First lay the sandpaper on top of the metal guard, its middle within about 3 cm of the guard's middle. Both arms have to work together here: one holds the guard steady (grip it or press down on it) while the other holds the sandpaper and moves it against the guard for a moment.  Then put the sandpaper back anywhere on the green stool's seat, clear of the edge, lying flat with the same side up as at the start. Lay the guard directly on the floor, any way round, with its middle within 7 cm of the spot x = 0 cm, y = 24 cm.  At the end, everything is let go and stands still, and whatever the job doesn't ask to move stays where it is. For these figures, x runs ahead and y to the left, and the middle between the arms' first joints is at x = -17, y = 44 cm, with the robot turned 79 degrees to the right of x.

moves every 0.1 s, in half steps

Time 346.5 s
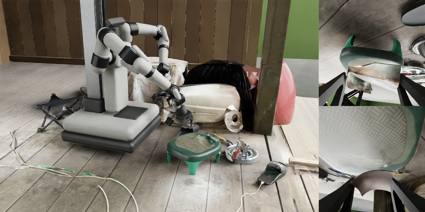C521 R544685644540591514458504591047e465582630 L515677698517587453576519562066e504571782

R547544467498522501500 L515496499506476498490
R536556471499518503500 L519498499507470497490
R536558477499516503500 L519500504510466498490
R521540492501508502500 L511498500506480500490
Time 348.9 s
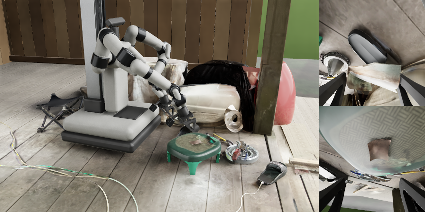C521 R544682633541591508471505596071e461582626 L520692707529595512451504587066e511599774

R488484496 L497534508502462506490
R497492493 L490544506500462506490
R498498494 L484558508498460505490
R499498496 L478568509498460505490
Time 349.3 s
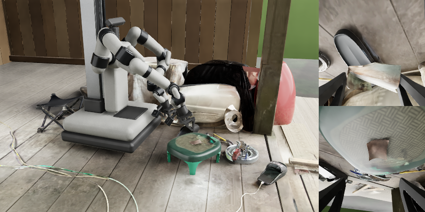C521 R543680633541591508471505596071e460581625 L518701710522596519429502570066e511610770

R499498496 L482546505500476504490
L485542501500480504490
L493544503498476501490
L486552503497476503490
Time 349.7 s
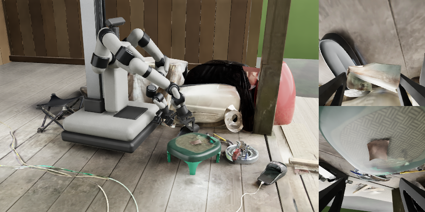C521 R543680633541591508471505596071e460581625 L516710711518596522419501558066e509619768

L487532505500486504490
Re495508493 L494524502498486501490
Re495508493 L500522500497484499490
L494528502499486503490
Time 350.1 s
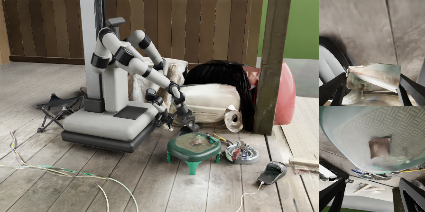C521 R543679632541591508472504596071e460581625 L514716712515596524414501550066e506625767

R498504501 L493524503499490503490
L498516501498490501490
L499512503498492501490
L501512502500492500490
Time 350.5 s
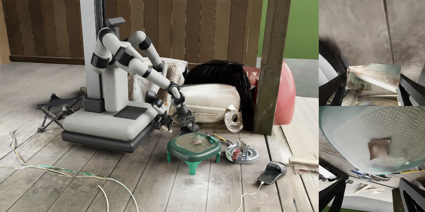C521 R543680632541591508471505596071e460581624 L513719712513596524411500547066e504628767

L501514502500492500490
L498514501498492501490e485522506
L498512501498492501490e484522508
L498510505501494502490
